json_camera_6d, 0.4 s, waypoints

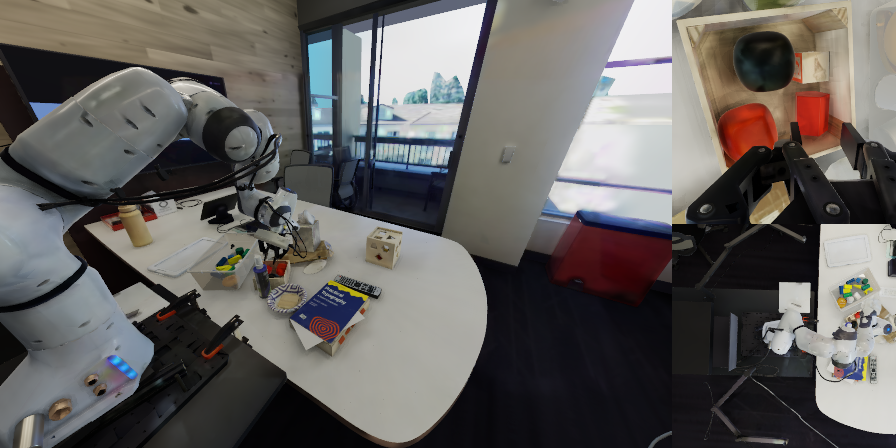R -297 162 979, -32 86 40, -94 -34 -2, 38. Camera 655, -1 -90 -44
{"arm": {"position": [-0.297, 0.162, 0.979], "rotation": [-0.115, 0.379, -0.918, -0.939, -0.344, -0.024], "gripper": 0.038}}

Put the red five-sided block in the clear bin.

{"arm": {"position": [-0.306, 0.189, 0.996], "rotation": [-0.117, 0.384, -0.916, -0.939, -0.343, -0.024], "gripper": 0.038}}
